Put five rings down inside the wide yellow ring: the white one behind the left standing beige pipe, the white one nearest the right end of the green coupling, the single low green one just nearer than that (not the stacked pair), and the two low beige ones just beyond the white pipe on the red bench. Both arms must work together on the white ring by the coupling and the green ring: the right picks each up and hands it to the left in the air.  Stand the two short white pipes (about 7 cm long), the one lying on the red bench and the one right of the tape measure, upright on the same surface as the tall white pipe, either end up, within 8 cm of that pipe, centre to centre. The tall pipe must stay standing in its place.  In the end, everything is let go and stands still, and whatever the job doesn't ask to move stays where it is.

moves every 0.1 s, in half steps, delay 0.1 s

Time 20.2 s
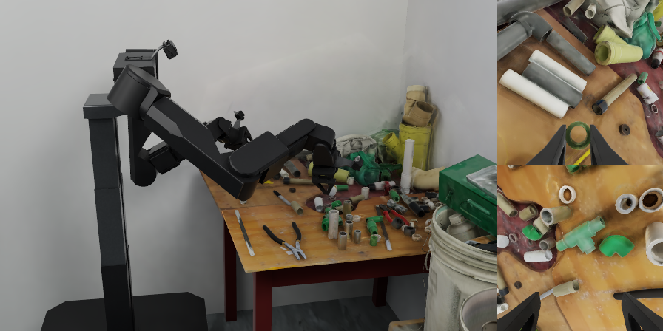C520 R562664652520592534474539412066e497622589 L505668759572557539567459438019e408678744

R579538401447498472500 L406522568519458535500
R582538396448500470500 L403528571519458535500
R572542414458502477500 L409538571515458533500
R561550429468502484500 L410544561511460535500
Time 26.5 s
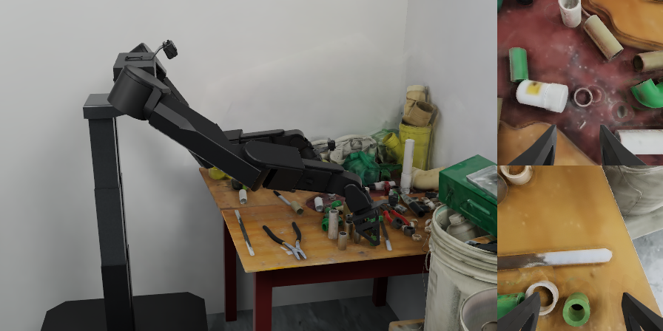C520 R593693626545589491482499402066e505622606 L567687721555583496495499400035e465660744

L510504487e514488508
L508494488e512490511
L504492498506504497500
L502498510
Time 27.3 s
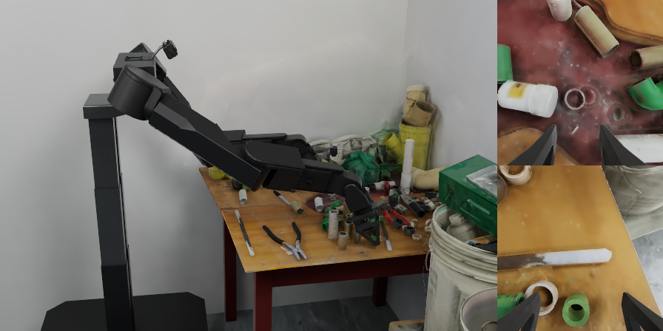C520 R593693625545589491482499402066e505622606 L568690719554584495493499400035e467658744

hold
hold
L504502501
R500502500 L507504501
R500506500 L517510499
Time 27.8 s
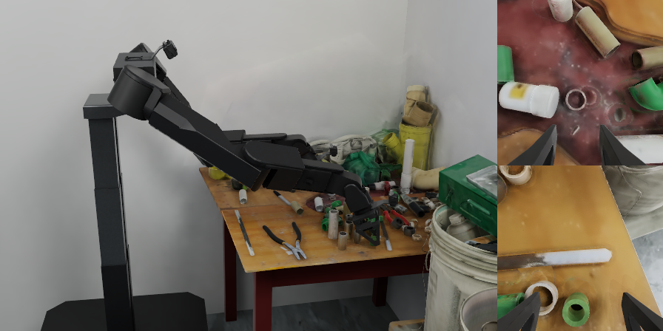C520 R593693625545589491482499402066e505622606 L568690719555583495493499400035e467658745

R500508500 L523518499
R500512503 L524526495
R502514504 L524530489
R501512501 L518530484
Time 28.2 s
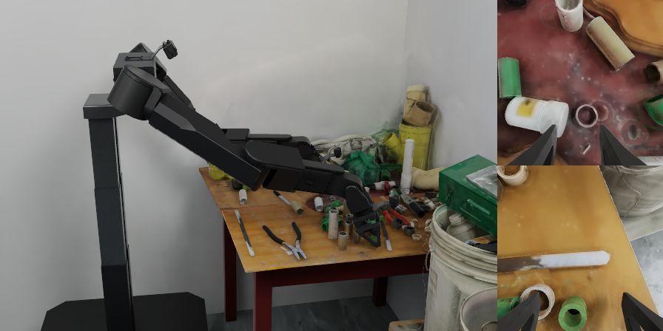C520 R594694625546588491482499402066e505622606 L573693722556583497494501400035e471655745

R500512494 L512526478496500504500e524480492
R500510492 L502526483497500506500e516484498
R501508487 L495528490502502507500
R501508487 L491524495
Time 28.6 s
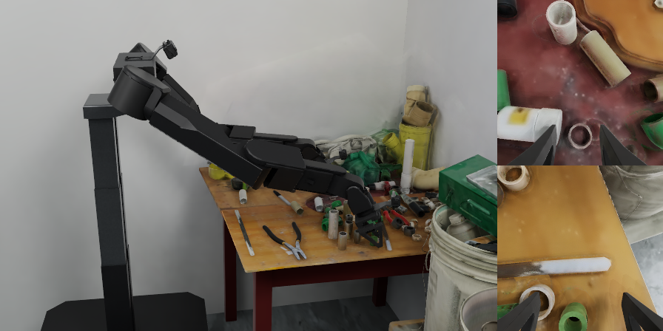C520 R595694624546588492483499401066e505622608 L577693719557582496493500400035e475651744

R501510484 L489524495497500506500
R500510486 L489524495
R498510487 L489522495
R497508492 L489524495499500507500
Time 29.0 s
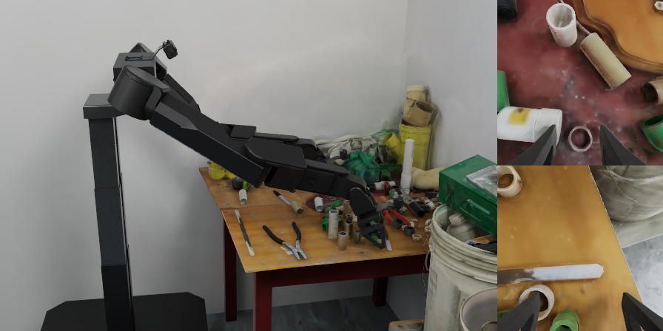C520 R596694622546588491483499401066e506621608 L577693719557582496493500400035e475651744

R496508493 L489522495
R496508496 L489522498
R496508496 L487522499
R496508496 L487522499
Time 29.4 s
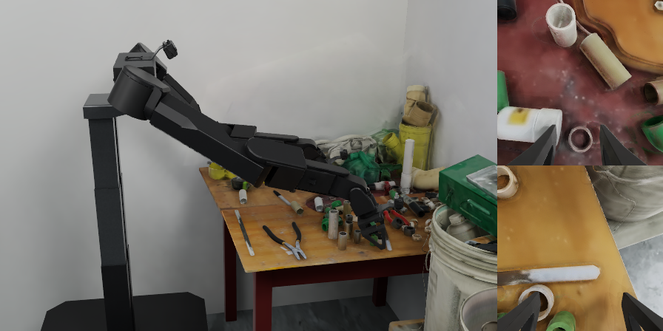C520 R596694622546588491483499402066e506621608 L578693719557582496493500400035e476651744

R496508496 L487522496
R497506497 L487522496
R497506500 L487522496e499500504
R496506499 L487522499e497500506
R497506500 L487522499
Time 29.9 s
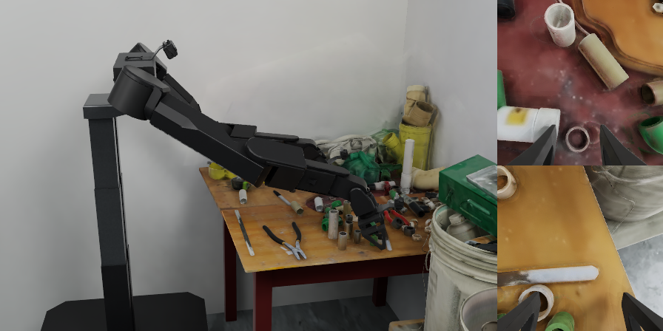C520 R596694622546588491482499402066e506621608 L577694718556582495494498400035e476650745

R497506500 L490518505
R496506499 L501496501
R497506500 L510482501
R497506500 L507486501
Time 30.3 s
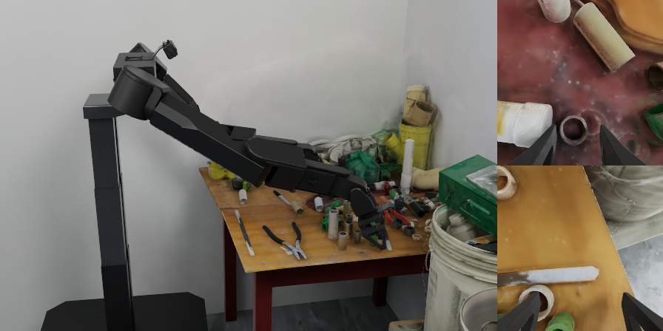C520 R596694622546588491482499402066e506621608 L574699718553585495493498400035e475651744

R496506499 L507488501
R497504500 L506492503
R497504500 L506492500
R497504500 L503494500
